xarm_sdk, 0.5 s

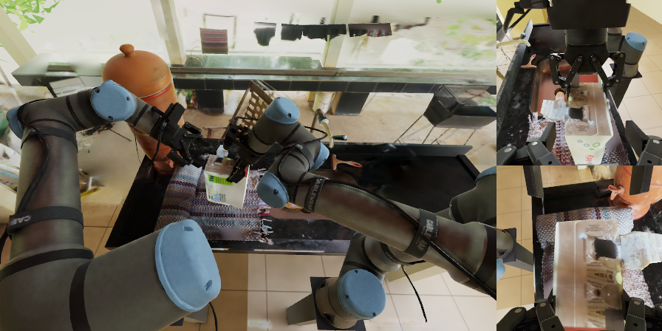R 343 78 312, 6 47 -88, 99 -14 -1, 70. L 355 162 379, -10 -76 -64, -99 13 0, 88. Camera -97 21 894, 63 0 -78, 2 -100 2
right.set_servo_cartesian([342.6, 77.6, 312.3, -179.4, -28.6, 81.4])
right.set_gripper_position(674)
left.set_servo_cartesian([355.2, 162.1, 378.7, 179.9, -50.1, -97.6])
left.set_gripper_position(850)

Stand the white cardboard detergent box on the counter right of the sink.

right.set_servo_cartesian([342.6, 77.6, 313.4, -179.4, -28.5, 81.4])
right.set_gripper_position(293)
left.set_servo_cartesian([354.8, 163.3, 384.3, 179.6, -50.1, -97.3])
